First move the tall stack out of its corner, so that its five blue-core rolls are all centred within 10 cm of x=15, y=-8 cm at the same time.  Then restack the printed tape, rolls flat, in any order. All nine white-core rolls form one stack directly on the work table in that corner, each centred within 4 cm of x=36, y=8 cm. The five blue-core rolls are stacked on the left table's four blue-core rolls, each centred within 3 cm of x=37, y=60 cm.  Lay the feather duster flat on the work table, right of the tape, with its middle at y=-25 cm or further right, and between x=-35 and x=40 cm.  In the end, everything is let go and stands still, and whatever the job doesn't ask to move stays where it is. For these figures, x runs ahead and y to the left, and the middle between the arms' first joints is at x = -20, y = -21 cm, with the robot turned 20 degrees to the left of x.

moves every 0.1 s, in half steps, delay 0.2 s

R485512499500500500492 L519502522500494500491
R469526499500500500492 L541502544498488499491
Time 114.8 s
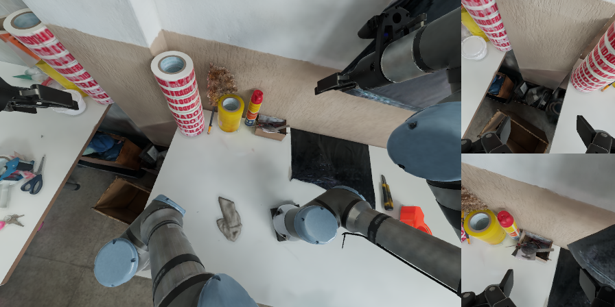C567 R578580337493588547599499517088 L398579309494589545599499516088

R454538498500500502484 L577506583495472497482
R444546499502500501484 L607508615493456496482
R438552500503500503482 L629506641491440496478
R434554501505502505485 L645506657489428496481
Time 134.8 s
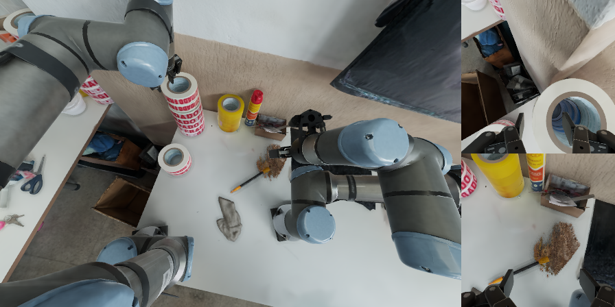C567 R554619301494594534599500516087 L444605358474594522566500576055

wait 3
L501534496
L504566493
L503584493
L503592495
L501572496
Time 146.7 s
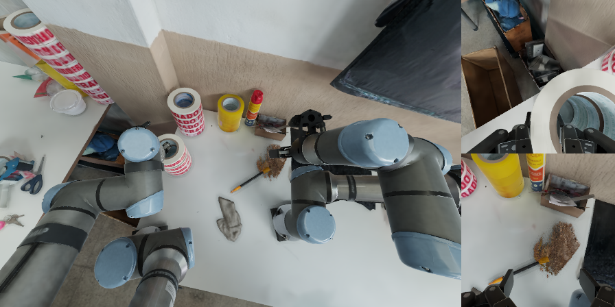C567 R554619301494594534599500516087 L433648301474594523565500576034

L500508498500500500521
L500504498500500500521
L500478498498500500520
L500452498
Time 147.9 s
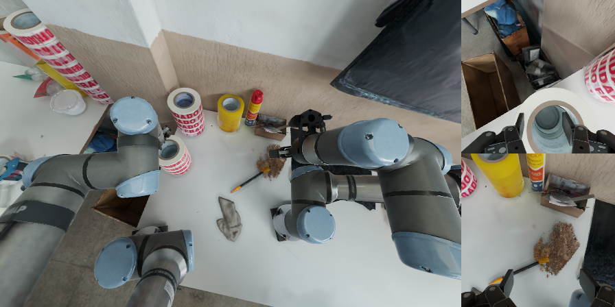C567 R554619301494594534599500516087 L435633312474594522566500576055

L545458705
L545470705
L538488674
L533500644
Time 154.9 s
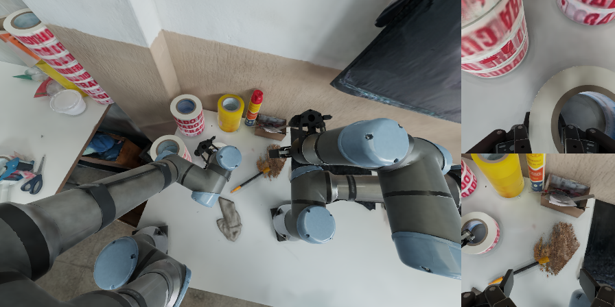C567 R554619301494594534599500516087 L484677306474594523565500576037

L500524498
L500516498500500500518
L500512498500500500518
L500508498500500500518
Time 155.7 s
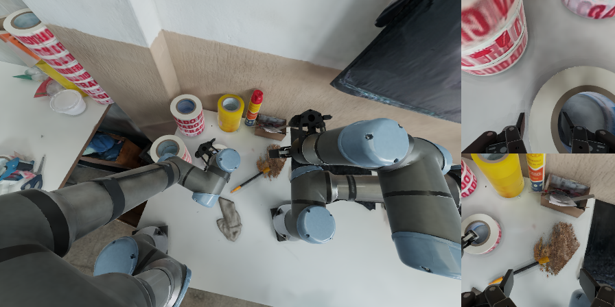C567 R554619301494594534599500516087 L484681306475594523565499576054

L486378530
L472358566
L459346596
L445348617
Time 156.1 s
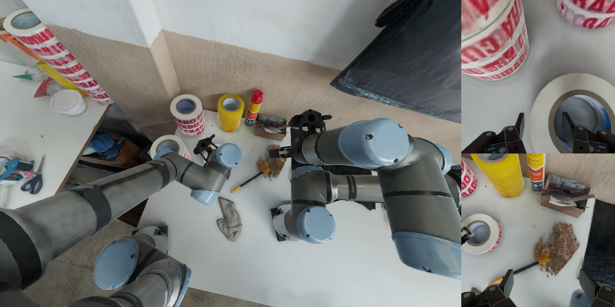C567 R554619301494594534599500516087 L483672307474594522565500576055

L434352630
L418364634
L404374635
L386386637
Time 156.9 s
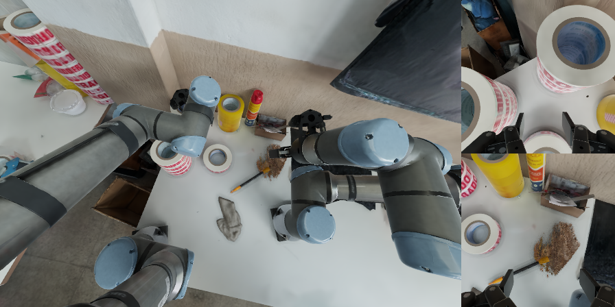C567 R554619301494594534599500516087 L465640337474594522565500576055

L391492605
L424500573
L453504546
L475502524
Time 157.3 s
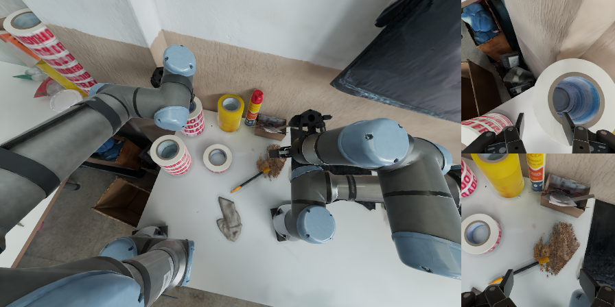C567 R554619301494594534599500516087 L449636352474594522565500576055

L489502513
L495500505
hold
hold
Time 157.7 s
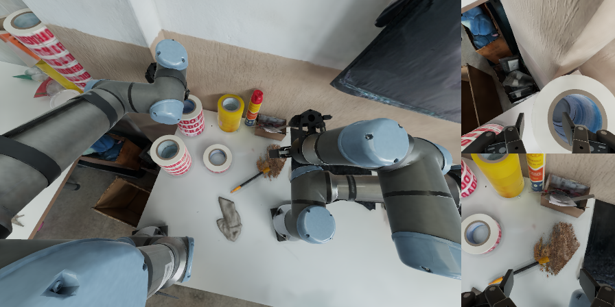C567 R554619301494594534599500516087 L445636357474594522565500576055

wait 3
L502532500
L504564499
L503584497
L503592497
L503572497
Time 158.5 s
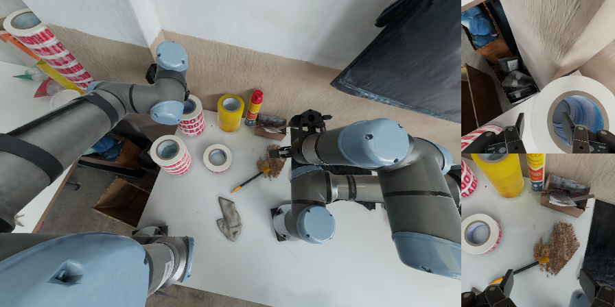C567 R554619301494594534599500516087 L445639357474594522565500576055

L501550498
L501528498500502500460
L501510498500502500460
L501502498500500500460
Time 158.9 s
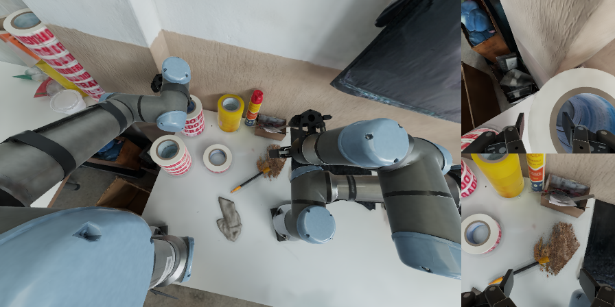C567 R554619301494594534599500516087 L445648357474594522565500576055

L501496498
L509478488500500500460
L518460479500500500463
L551452447500500502463
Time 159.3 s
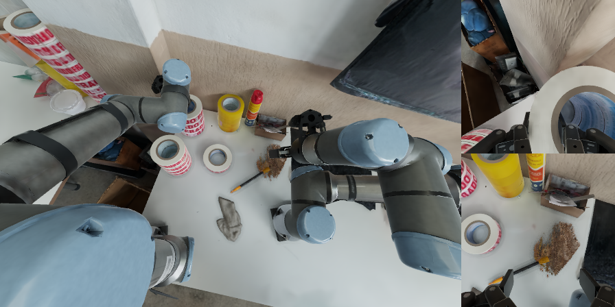C567 R554619301494594534599500516087 L445648357475594522566500575038

L582450419500500502463
L612462388
L632474363
L636496352
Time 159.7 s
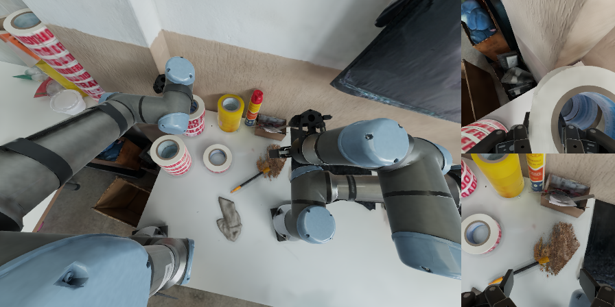C567 R554619301494594534599500516087 L451644352474594522566500575038

L632512344
L620550343
L605580342
L592610345
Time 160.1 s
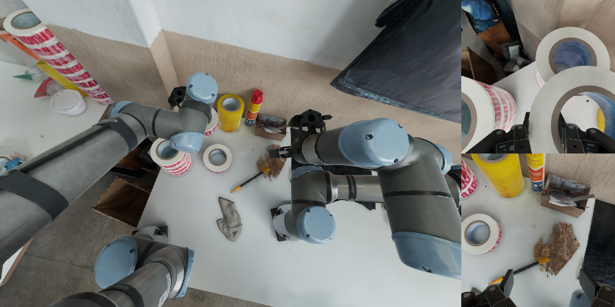C567 R554619301494594534599500516087 L467643335474594522566501575038

L582628350
L565618372
L551604394
L533572429
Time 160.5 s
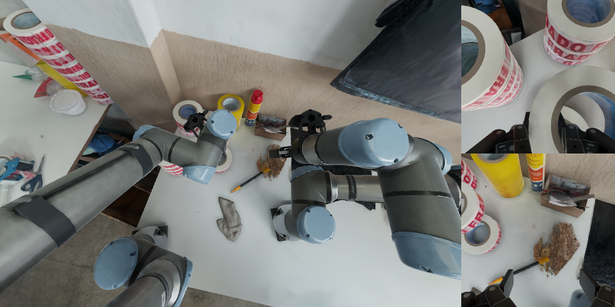C567 R554619301494594534599500516087 L479654317474594522566501575038

L518546455
L509524475
L503512487
L501506494
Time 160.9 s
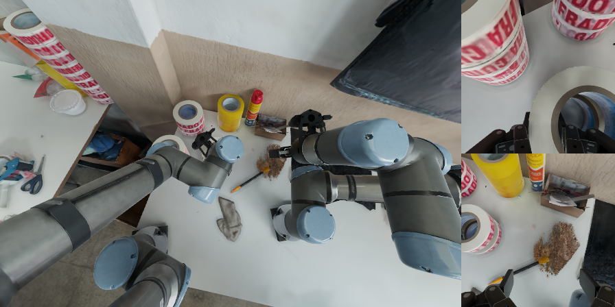C567 R554619301494594534599500516087 L484664307474594522566501575038

L501504498
L500502498
hold
hold
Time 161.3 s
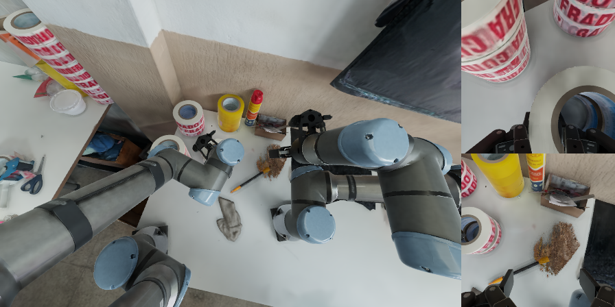C567 R554619301494594534599500516087 L484665306474594522566501575038

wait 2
L500510502
L499522502
L499526502
L499530502
L499524502
L500520500
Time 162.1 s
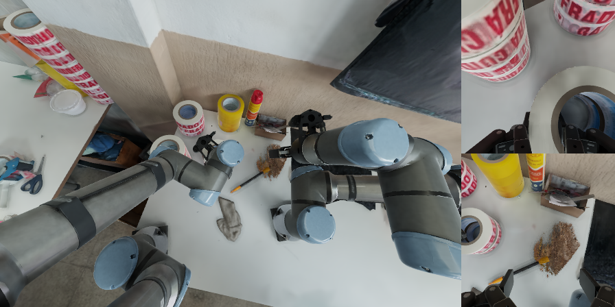C567 R554619301494594534599500516087 L484667306474594522566501575038

L500514500500500500517
L500508500500500500517
L500506500500500500517
L500502500500500500517
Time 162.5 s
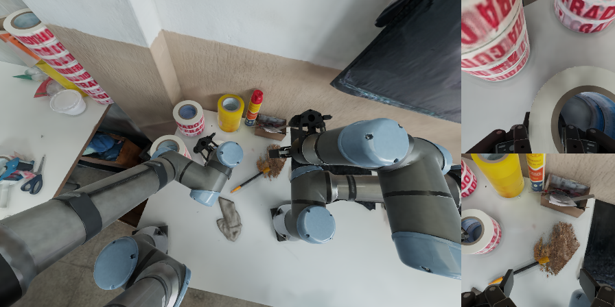C567 R554619301494594534599500516087 L484670306474594522566501575038

L500472500500500500516
L500440500
L490412519
L483390541
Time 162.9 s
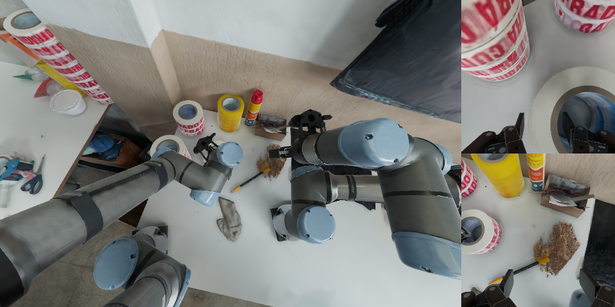C567 R554619301494594534599500516087 L484669306474594522566501575054

L461386587
L441386627
L421398654
L406410670
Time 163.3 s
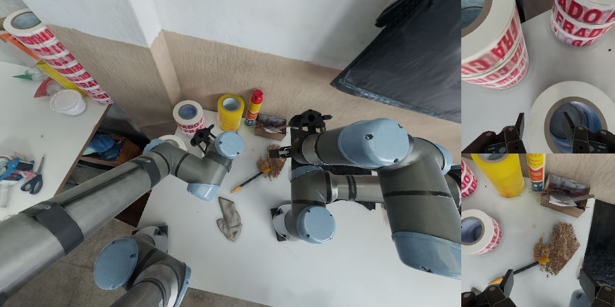C567 R554619301494594534599500516087 L482658311474594522566501575054

L385434670
L370454668
L355474663
L342490660
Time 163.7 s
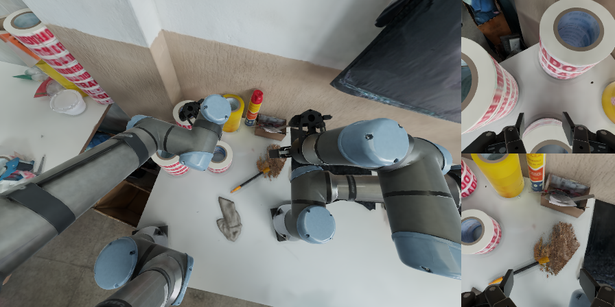C567 R554619301494594534599500516087 L471647330474594522566500575054

L357502638
L377512615
L413512578
L446508549
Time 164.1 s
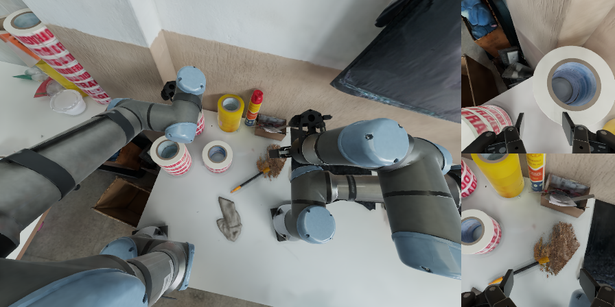C567 R554619301494594534599500516087 L454645349474594522566501575054

L469504528
L485502514
L494500508
L497500503
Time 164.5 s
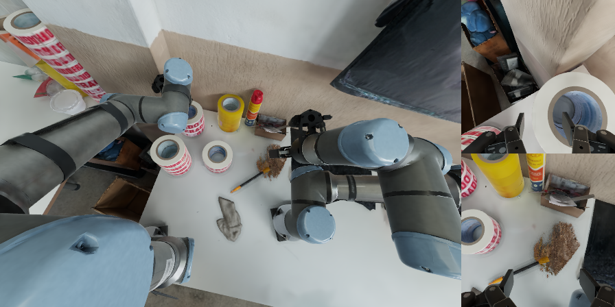C567 R554619301494594534599500516087 L446647356474594522566501575054

hold
hold
hold
hold
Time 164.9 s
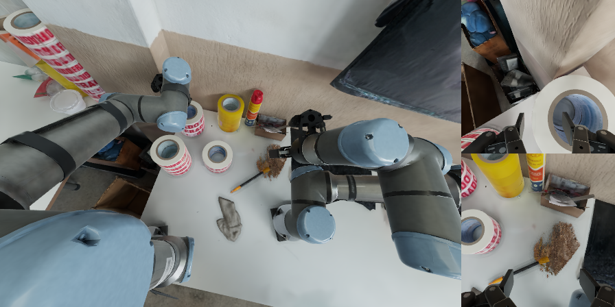C567 R554619301494594534599500516087 L445647357474594522566500575054

hold
L502532500
L502564501
L502582501
L502592500
L501572498
L501550498
L501528498500500498460
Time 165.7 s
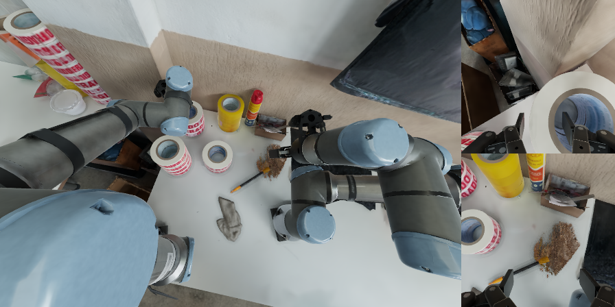C567 R554619301494594534599500516087 L445655357474594522566500575054

L501510498500500498460
L501502498500500498460
L500498498
L508476492500500500460
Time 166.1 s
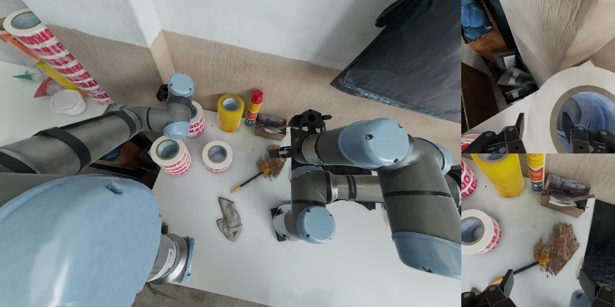C567 R554619301494594534599500516087 L445659357474594522566500575049

L519456483500500500463
L555436461500500500463
L586422439502500500463
L611428413
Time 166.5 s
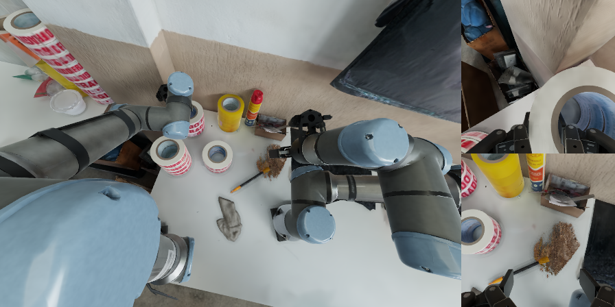C567 R554619301494594534599500516087 L446657356475594522566500575037

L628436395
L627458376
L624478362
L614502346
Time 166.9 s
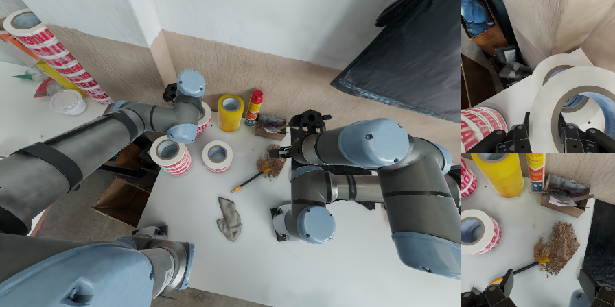C567 R554619301494594534599500516087 L458649347475594523566499575037

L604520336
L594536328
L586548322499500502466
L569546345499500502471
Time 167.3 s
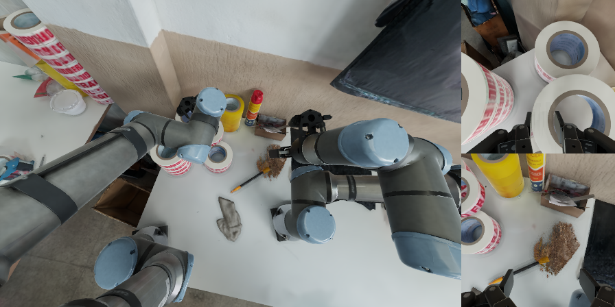C567 R554619301494594534599500516087 L473648330475594523566499575032

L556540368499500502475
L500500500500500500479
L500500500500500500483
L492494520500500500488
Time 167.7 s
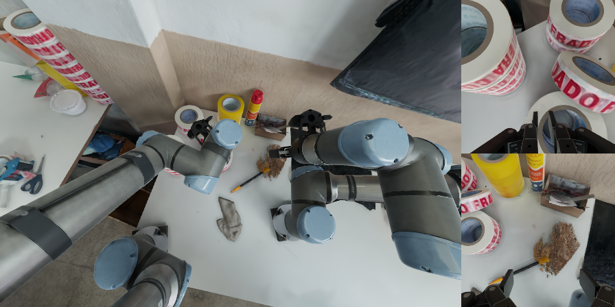C567 R554619301494594534599500516087 L482653312475594522566500575015

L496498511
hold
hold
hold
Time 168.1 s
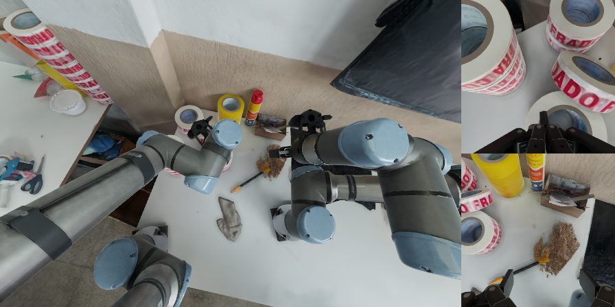C567 R554619301494594534599500516087 L482652313475594522566500575000

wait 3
L490484519491504496515
L480470537483506490515
L467456563465512481530
L457446582451516474530
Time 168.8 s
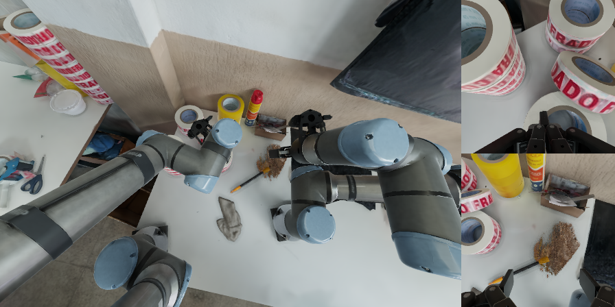C567 R554619301494594534599500516087 L481652314475594522566500575000

L454452595442520470535
L451460600435522466530
L452480603432524464529
L454496605430524463524
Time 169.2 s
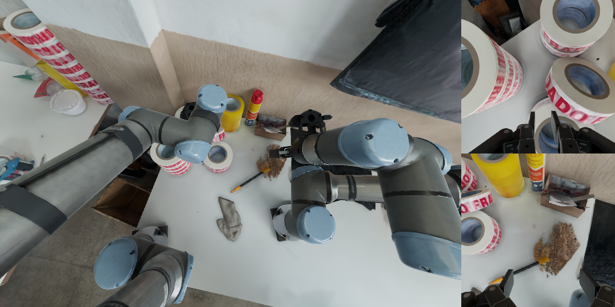C567 R554619301494594534599500516087 L477647323484599505571507570028

L461534599430524463514
L468566594430524463509
L476582575444520470500
L485588559458514477500
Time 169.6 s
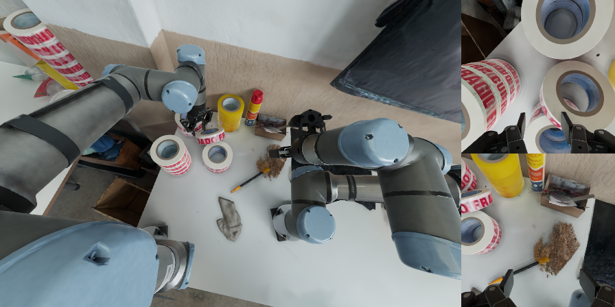C567 R554619301494594534599500516087 L472646335498597477579515559053

L490568537474508484500
L495546522486504491500
L498526511493502496500
L499512504
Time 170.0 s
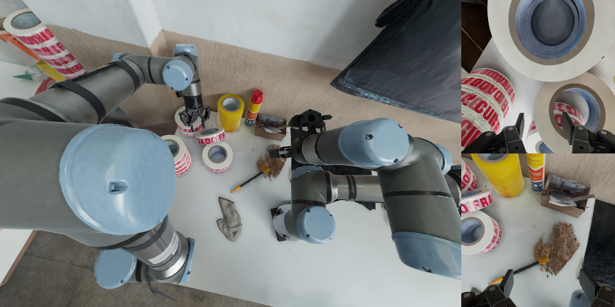C567 R554619301494594534599500516087 L469656343506591459585517550055

L500506502
hold
hold
hold
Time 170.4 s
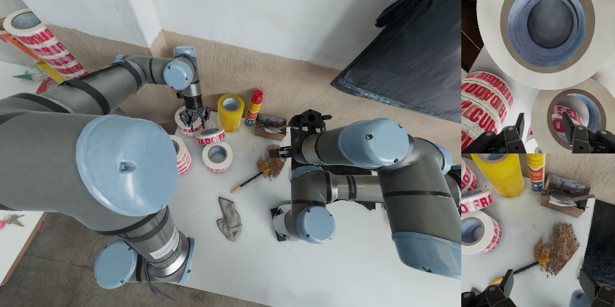C567 R554619301494594534599500516087 L469658344507590457585517549055

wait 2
L504510489
L509522477
L513536466
L517544457
L518548453
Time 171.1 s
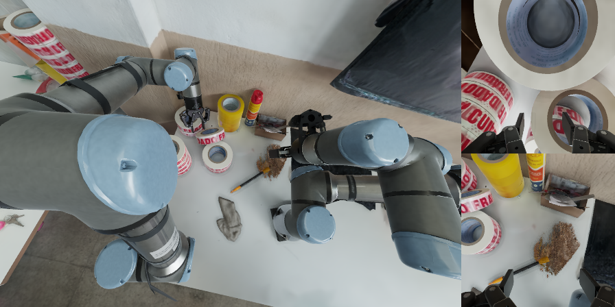C567 R554619301494594534599500516087 L470660343507590456585518549055

L519550448
L515540460
L512528471
L507514484500500498460
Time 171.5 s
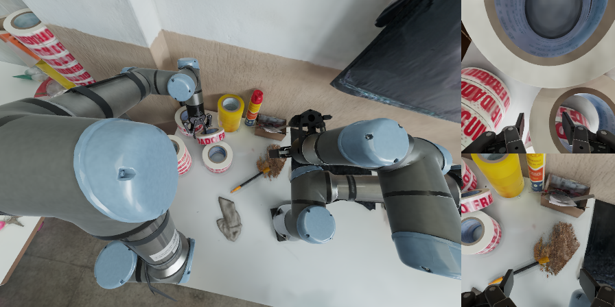C567 R554619301494594534599500516087 L472665338507590456585518549055

L503502495500500498460
L500496500500500500460
L499494504
L499474502500500500460
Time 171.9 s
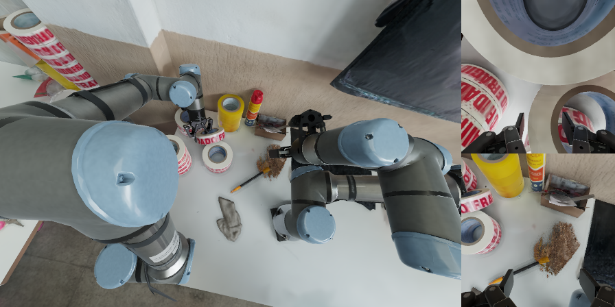C567 R554619301494594534599500516087 L473668335507590456585517549049

L500456498500500500463
L511438475516494509463
L520424454533490517463
L528428434551482525490
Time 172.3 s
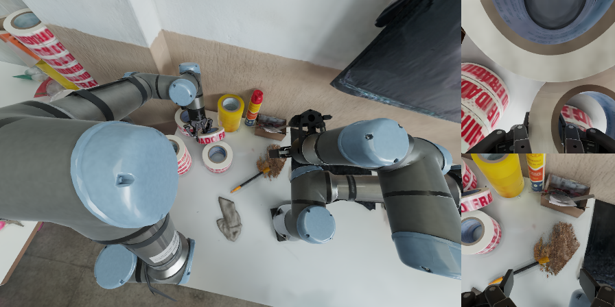C567 R554619301494594534599500516087 L473666335507589456585518549038

L532438419565478532490
L533452412572474537490
L534464408579474539490
L535476402581472539490
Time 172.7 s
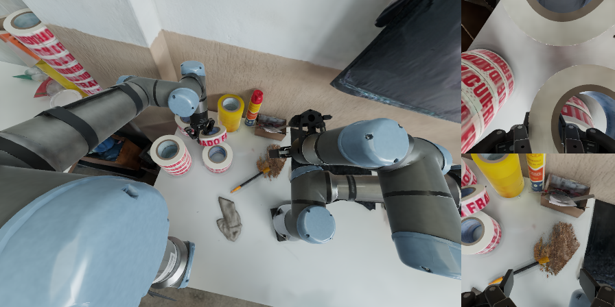C567 R554619301494594534599500516087 L476658329500596473580516557038

L537484395581472541490
L537494395569476533490
L538500397557480526490
L528500424539486516490
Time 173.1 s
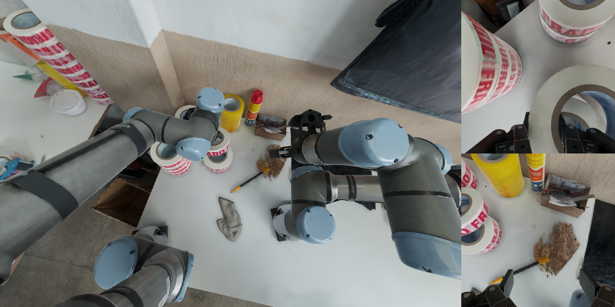C567 R554619301494594534599500516087 L480655317484599503571509570038

L517500449525492509490
L510498471513496505490
L503498487507498503490
L503498493
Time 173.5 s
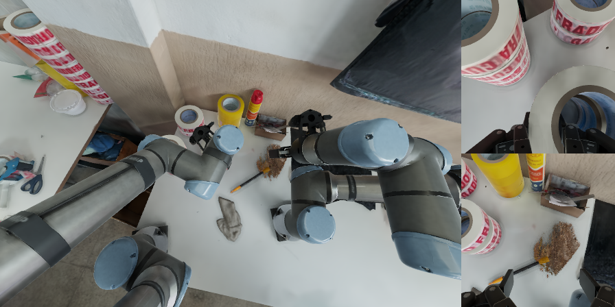C567 R554619301494594534599500516087 L484655307475595520566501575037

L501498498
hold
hold
hold
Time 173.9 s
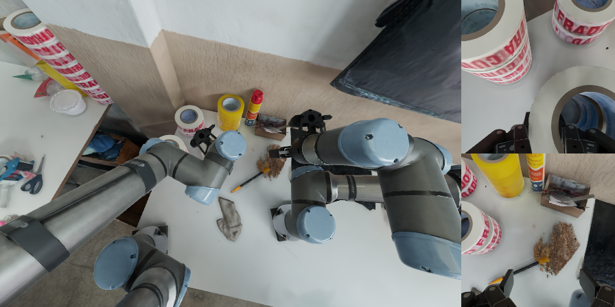C567 R554619301494594534599500516087 L484655306474594522566500575037

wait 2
L497512503
L497524503
L497530503
L496534501
L498528500
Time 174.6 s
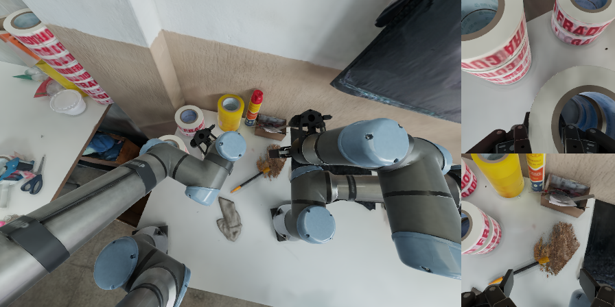C567 R554619301494594534599500516087 L484655306475594522566500575037

L498524500
L500516500500500500518
L500512498500500500518
L500508498500500500518
